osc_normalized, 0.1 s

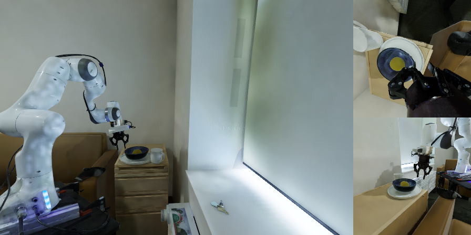R 585 267 115, 13 -7 -99, -82 56 -14, 47. Camera -207 -847 516, 79 60 -13, 61 -79 0

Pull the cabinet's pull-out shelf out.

[-0.056, -0.027, -0.062, 0.024, 0.035, -0.055, -0.19]
